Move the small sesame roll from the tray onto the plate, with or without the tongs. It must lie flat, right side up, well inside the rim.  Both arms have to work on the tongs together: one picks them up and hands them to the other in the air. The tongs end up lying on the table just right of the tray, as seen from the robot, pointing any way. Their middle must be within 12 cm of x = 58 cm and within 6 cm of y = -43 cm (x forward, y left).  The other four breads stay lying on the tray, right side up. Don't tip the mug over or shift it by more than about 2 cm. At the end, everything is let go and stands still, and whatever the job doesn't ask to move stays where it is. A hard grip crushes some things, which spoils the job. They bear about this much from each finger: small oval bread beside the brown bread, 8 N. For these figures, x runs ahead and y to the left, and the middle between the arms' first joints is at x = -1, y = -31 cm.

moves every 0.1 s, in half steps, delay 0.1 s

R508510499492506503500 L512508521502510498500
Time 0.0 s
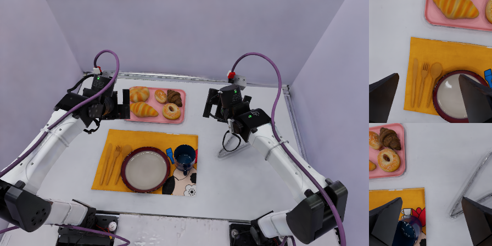C556 R535661374498560580598516491088 L437660370491573568600505508088

R518520501482512505500 L523516544504520498500
R526530502473520510500 L535524568508530495500
R534530504469524512500 L542528585512536495500
R536524501469528514500 L549522591514542493500
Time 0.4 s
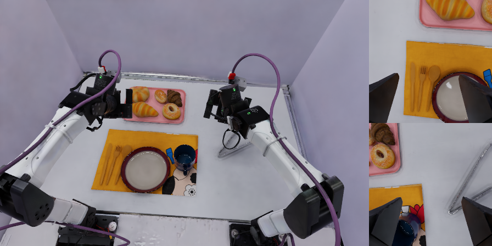C556 R537665374500567575598516486088 L439664374497574567600504500088

R536524495469528514500 L551514595518544493500
R536526495467528514500 L553510596519544491500
R536528493465528515500 L555504598521544490500
R536530493465528515500 L557496600523546488500
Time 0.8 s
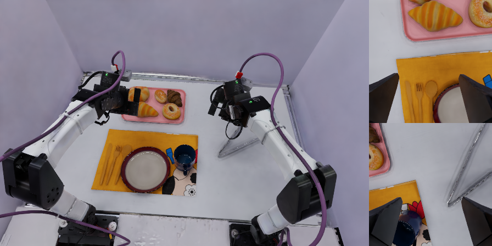C556 R542670375505577563594518471088 L445671385510574567599502483088

R533530492465528515500 L558488602525546488500
R531530490465528515500 L558482604527546488500
R531528490465528515500 L558480604527546488500
R531528488465528515500 L558484602527548488500
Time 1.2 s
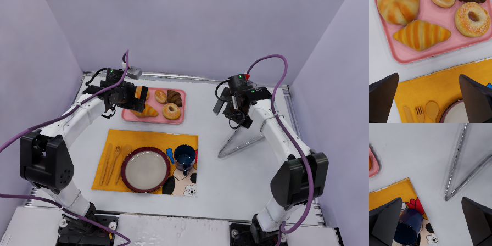C556 R547675375507587549589517457088 L451677396525571566594499465088

R531526488463528515500 L557486600527548488500
R529526486463528515500 L555490596527550488500
R527526486463528515500 L555492594527550486500
R529534484465526513500 L555494592525546488500
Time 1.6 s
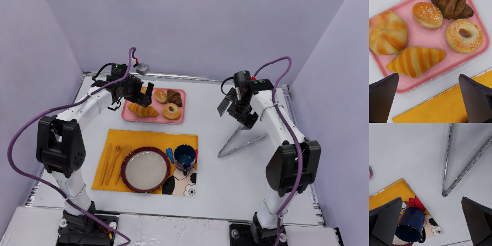C556 R551680376507594533581514443088 L457682409541567562585497448088

R533538482467524510500 L555496588523540488500
R535546483469522510500 L554500586521536490500
R537548487471522510500 L552502582521534490500
R525532490480516507500 L538492559518526493500
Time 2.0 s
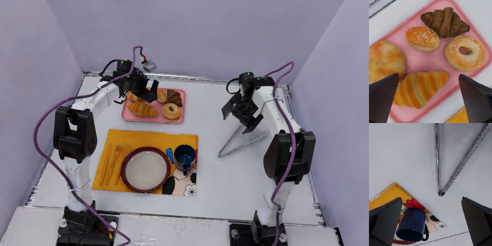C556 R555687376505598518574509434088 L464687421553562558575496434088

R522528492482516507500 L534494552516524493500
R518522493484514507500 L529492546516524493500
R520526493482514507500 L530490550515524491500
R520522493484512505500 L521496535512520493500
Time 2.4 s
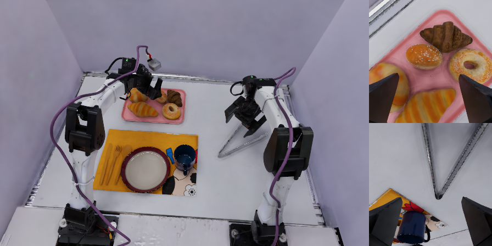C556 R558693375502599510570506429088 L468690429560558555569498428088

R515518491486512503500 L516502525508516495500
R511508491488510503500 L514496521506516496500
R512508493488510503500 L516488525508514495500
R514508493488510503500 L516488523508514495500
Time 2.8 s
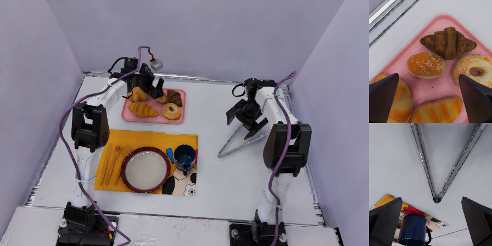C556 R560697375501600505567503426088 L471693433563557553565499424088

R514510493488510503500 L513494515506512496500
R513506491490510503500 L511494515506512496500
R511504491490510503500 L511494515506512496500
R511504491490508503500 L509492515506512496500
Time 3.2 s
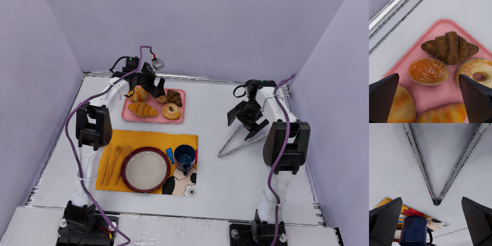C556 R561699375500600502566502424088 L472695435565556551562499422088

R509502491490508503500 L507488512506510496500
R507498491492506501500 L504486506506508496500
R507494491494506500500 L502484504506508496500
R507492489494506500500 L504482504506506496500
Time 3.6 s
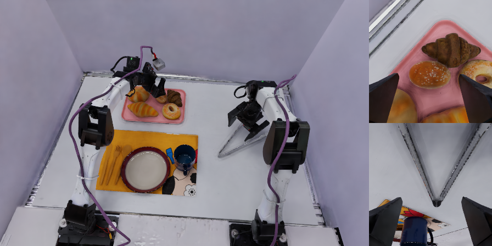C556 R562701376499600501565501424088 L473696437566556550561499421088

R507492491494506500500 L504482504506506496500
R505492492496504500500 L502482504506506496500
R504496494 L502484506506506496500
R502500494 L502484506506504498500
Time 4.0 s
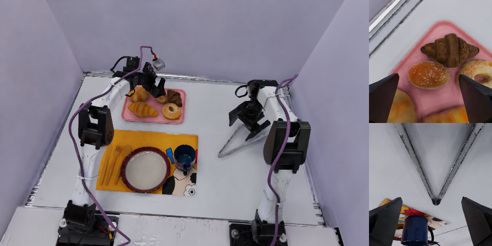C556 R562700375499600500563500422088 L473695436568555549560499420088

R500502496 L502486506
L502496502
hold
hold
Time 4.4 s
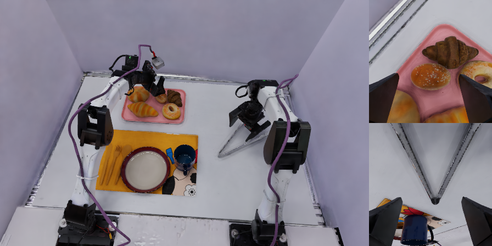C556 R562700374499600499563499422088 L473693437569553550558500419088

hold
hold
hold
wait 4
L500504500
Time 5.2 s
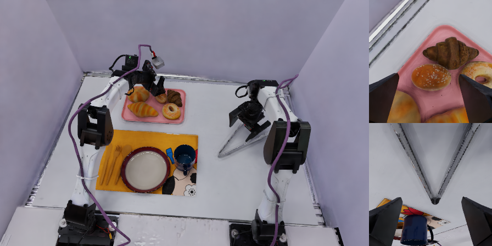C556 R562700374499600498563499422088 L473693437569553550558500419088

L500504500
L500504500
L498504500
R495518492 L502526500496500502500
R493538482 L508548501494502506500
R490554479500498500500 L510564501494502506500
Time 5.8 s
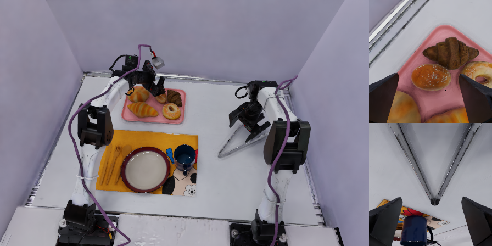C556 R562702373499600497563498422088 L473694437569553550558500419088

R489542491506498500500 L508568503496502506500
R491514511514498501500 L506542500
R491508519516498501500 L508528501
R493504521514498501500 L508528501
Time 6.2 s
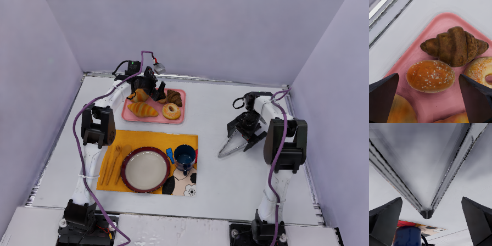C556 R562713368499600492563494422088 L473704438568556547558498419088

R493506517512498499500 L508530499
R493500515510498499500 L508526499
R493502511508498499500 L508526499
R495502508508498499500 L508524499
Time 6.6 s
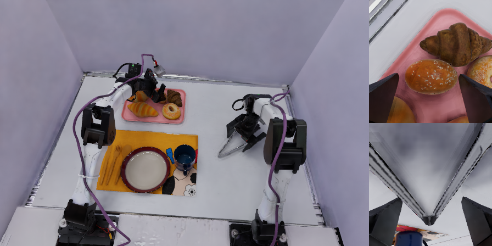C556 R562715370499600495563497422088 L473707438568556548558499418088

R494506506506498500500 L508526499
R494508504 L508532497
R495508508 L508532497
R494508506 L508530495
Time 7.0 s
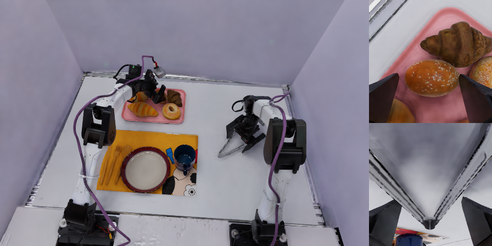C556 R562717370499600496563498422088 L473709438568555548558500418088

R494504506 L508524495
R494500504 L508518495
R494498502 L508512495
R494498502 L508512495
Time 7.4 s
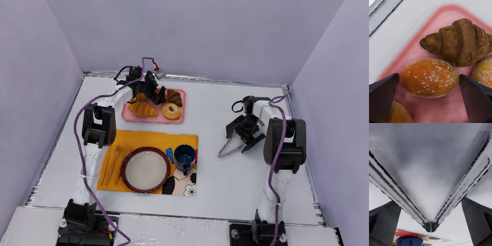C556 R562718370499600498563499422088 L473711438568555548558500418088

R494498502 L508512495
R494498500 L508510495
R494498500 L506508496
R496498500 L504506498
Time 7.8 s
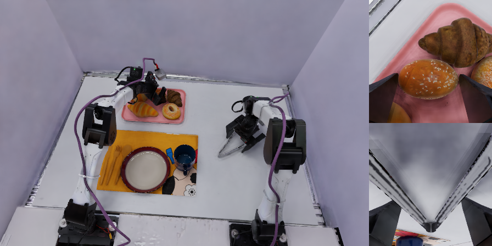C556 R562718370499600498563499422088 L473711438568556548558500418088

hold
hold
hold
hold
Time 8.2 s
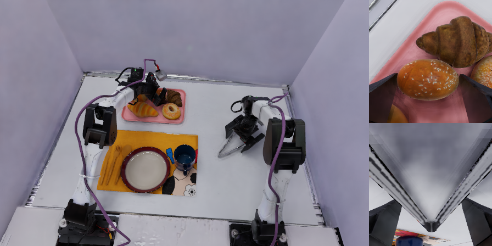C556 R561718370499600498563499423088 L474712437568556548558500418088

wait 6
R500498502500500500460 L498496500500500500486
R500498500500500500460 L500496500500500500486
R500498500500500500460 L500498500500500500490
R500498500500500500460
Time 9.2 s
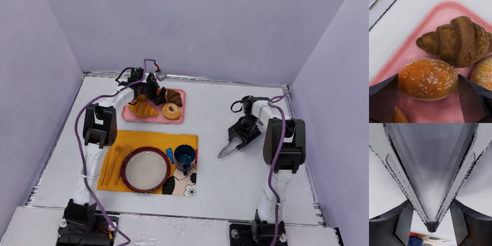C556 R561718371499600498563499423049 L474712437568556548558500418077

R500498500500500500460
R500498500500500500467
R500498500500500500487 L500496500500500500507
R500500500500500500487
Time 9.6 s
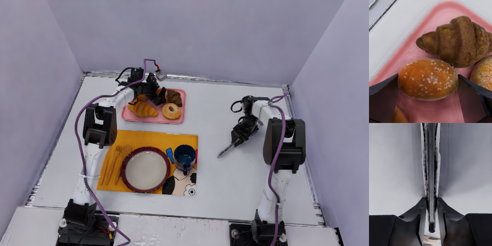C556 R561718371499600498563499423015 L474712437568556548558500418077

R500500500500500500487
R500480500 L500478500
R500460500 L500458502
R482428499500492500490 L500436498
R466398498502482500490 L500418496
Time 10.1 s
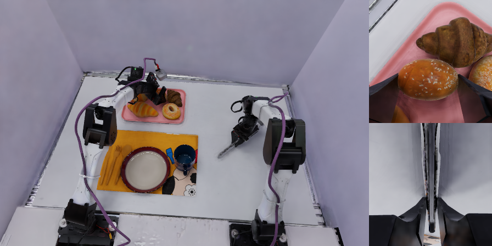C556 R561717370499600497563498423015 L474710438568556547558500418077

R444378496504470500490 L496412468
R431368485502462500490 L494396444
R438382478498464500490 L493386428
R450400474494468498490 L494370424510500497500
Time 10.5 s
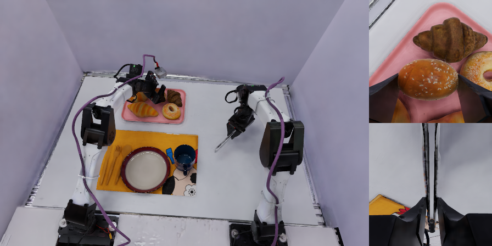C556 R553702373499600501573501431015 L473706433567559545558496418077

R476436472492478499490 L499382432514500497500
R492466475492486499490 L500410442512500497500
R504490478492494499490 L499436452510500497500
R505496486494496498490 L500456470508500497500
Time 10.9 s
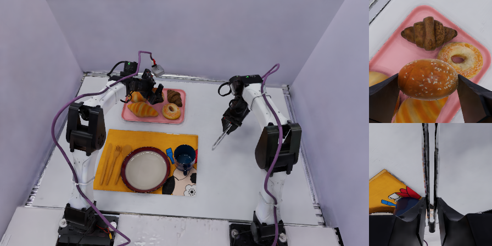C556 R547692371499600500579501439015 L472693422567559545557497418077

R503496492 L498462472508498497500
R503496492 L500456476510498497500
R504496496 L500452474512498497500
R502496498 L502444478514500497500
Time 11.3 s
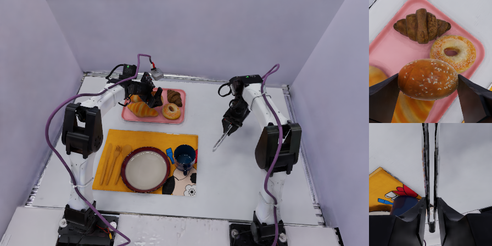C556 R548692369500600498580499440015 L471695417567560544557496418077

L503444482514500495500
R500496502 L501448482512498495500
R500496504 L501454480510498495500
R500496504 L501458482510498497500
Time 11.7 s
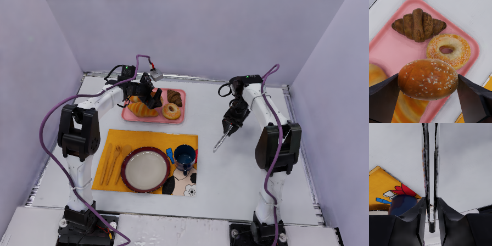C556 R548692369500600497580499441015 L471692415567559544557497418077

R500498504 L503456488510498497500
L503458492510498497500
L504460496510498497500
L502460496510498495500
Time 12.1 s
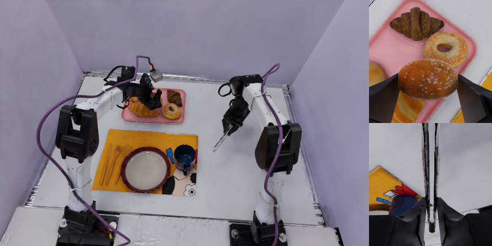C556 R548691369500600498580499441015 L471692414567559545557497418077

L502460496510498495500
L502462494510498495500
L502462496508498495500
L504468500508500497500
L502486502
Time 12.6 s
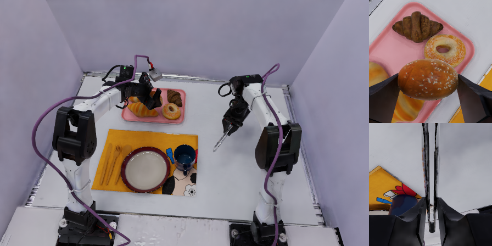C556 R548691369500600498580499441015 L471687413568557547557500418077

L500504500
L500512500
L498512500
L500512500
L500512500
L498512500
L500512500
L500512500
L500510500
L500512500
L496514470
L494516440
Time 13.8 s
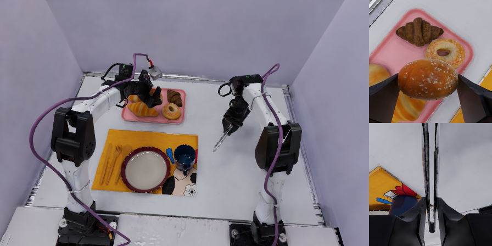C556 R548691369500600498580499441015 L472685413568555548557501418078

L492516414
L493484408
L498446420516500495500
L497438430520498493500
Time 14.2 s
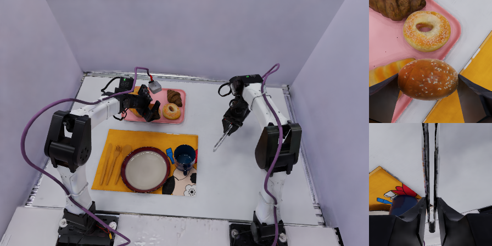C556 R548691369500600498580499441015 L470695399567562542557495418078

L495452426518498495500
L494470422514498495500
L494480420512498497500
L494480420512498495500
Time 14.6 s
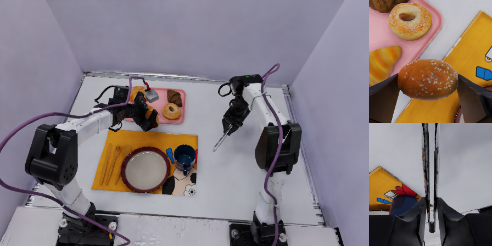C556 R548691369500600498580499441015 L469692385567559544557497418078

L494476420512498495500
L494478422512498495500
L494480422510498495500
L494484420510498497500
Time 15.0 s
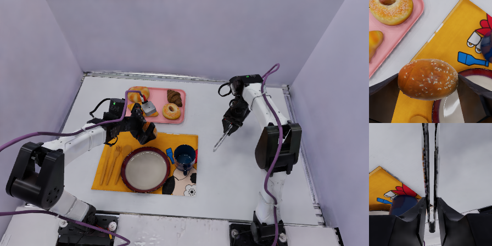C556 R548691369500600498580499441015 L468692371568559545557498418078

L492488420508498497500
L492490416508498497500
L490492417506498498500
L490498417504496498500
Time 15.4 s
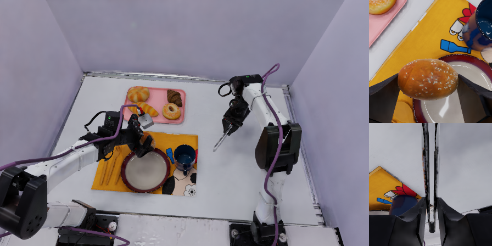C556 R548691369500600498580499441015 L467691357568557546556500417078

L488514417
L486530417
L486542421
L488560449
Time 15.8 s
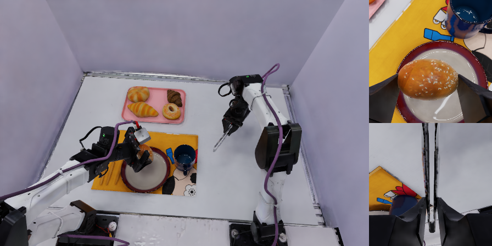C556 R548691369500600498580499441015 L466693344569555546556501417078

L492576475
L494578496
L498564506506496498500
L505540516512498495500
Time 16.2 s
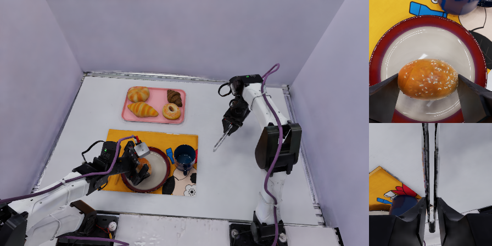C556 R548691369500600498580499441015 L464706336567560544557498418078

L509518519514498493500
L509510519514498493500
L507500514512498493514
L503502508508498495510
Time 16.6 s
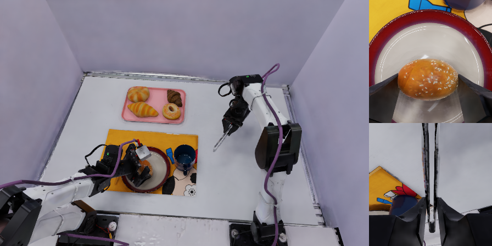C556 R548691369500600498580499441015 L465711338567558546557499418078

L500500504504498498508
hold
hold
hold
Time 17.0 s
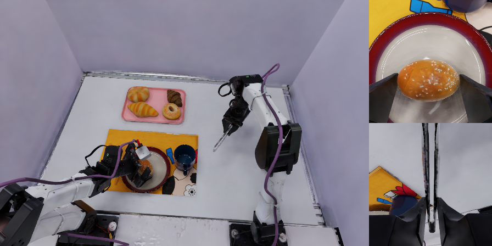C556 R548691369500600498580499441015 L465711338568557547557500418087

L500498502
L500496500
L500488500
L500478500
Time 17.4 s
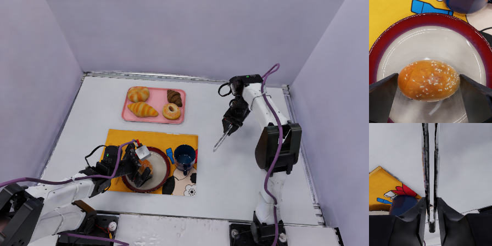C556 R548691369500600498580499441015 L465710339568556548558500418087

L500444500
L500408502
L510370505
L514358501
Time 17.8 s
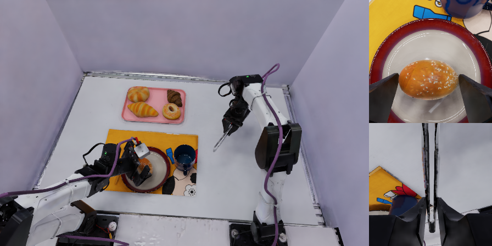C556 R548692369500600498580499441015 L465703339568555549558501418087

L532396494494496504500
L543438491488492507500
L560476494486486507500
L567490505488480505500
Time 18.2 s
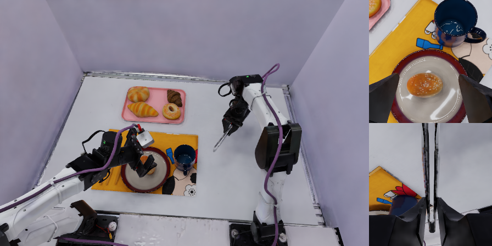C556 R548692369500600498580499441015 L473685340570552549556503417087

L568484519496476502500
L574470529502474498500
L583456536508474493500
L585450538509474491500
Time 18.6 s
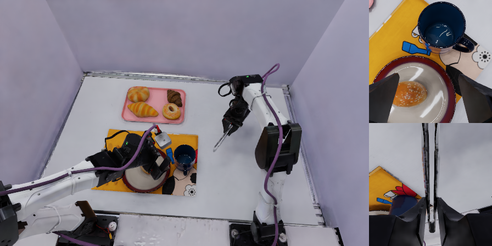C556 R548692369500600498580499441015 L484687338565559549560500420087

L587450538509476489500
L587452538509476489500
L583454536509476491500
L587454534509476491500
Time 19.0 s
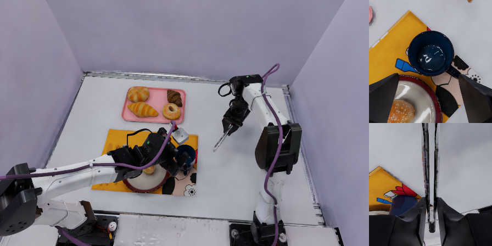C556 R548692369500600498580499441015 L498685341561557555566501425087

L587454532507476491500
L585456532507478491500
L583460532506478494471
L580464528506478496471
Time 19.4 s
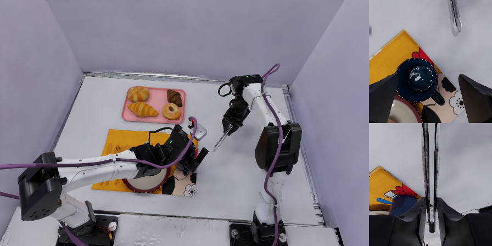C556 R548692369500600498580499441015 L513681344558555560571501430083

L578466526504478496479
L576478529504478498500
L573490533502478500500
L565498535502480502500
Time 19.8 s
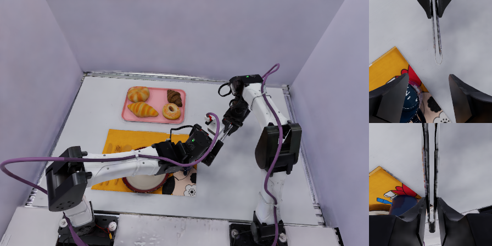C556 R548692369500600498580499441015 L527678347555552565576500435058

L547512539502484502500
L531520540502490502500
L519520539502492502500
L513504535504494500500
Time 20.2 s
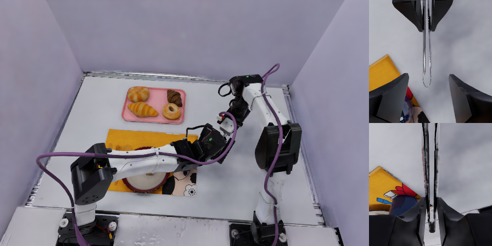C556 R548692369500600498580499441015 L536683351551553567579501439058

L515494535506494496500
L513486537506494494500
L515484541506494494500
L511488541506494496500
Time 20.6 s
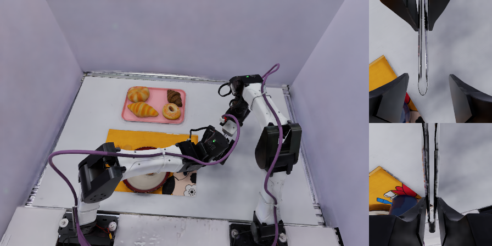C556 R548692369500600498580499441015 L538687352551554567579502439058

L509490537506496496500
L509490535504496496500
L509490535506496496500
L511490535504498496500
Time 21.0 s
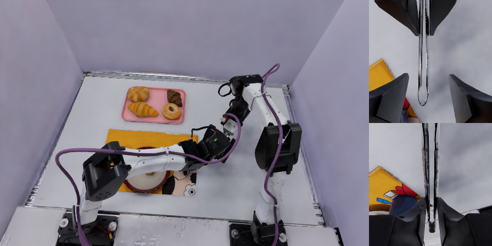C556 R548692369500600498580499441015 L539689355550554568580502440058

L506486530504498496500
L506480526
L506476524506498496500
L506474522506498496500
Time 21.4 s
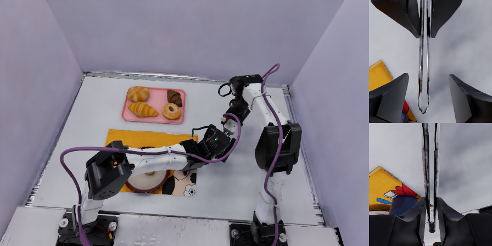C556 R548692369500600498580499441015 L540691356550554568580502440058

L504476522504498496500
L504478522
L501480520
L499490512
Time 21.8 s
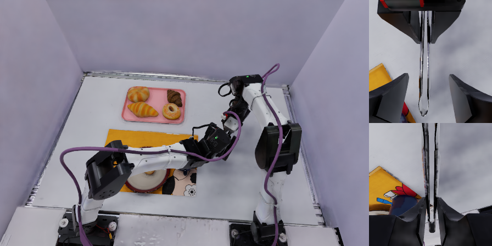C556 R548692369500600498580499441015 L541688357550552569581500441058

L496502504
L498506498
L498506496
L498504496
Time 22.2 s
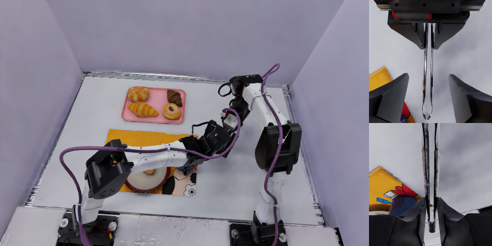C556 R548692369500600498580499441015 L541687359550551570581500441058

L498504498
L498504498
L498504496
L498504498
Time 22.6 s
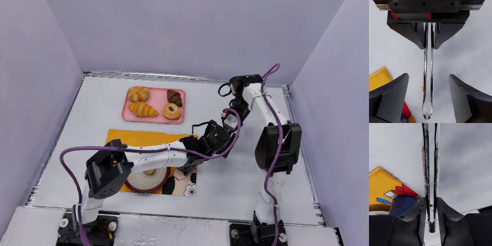C556 R548692369500600498580499441015 L541687359550551570581501441058

L498504498
L498504498
L498504498500500502460
L498502498500500502460
L498502498500500502460
L500502498500500502480
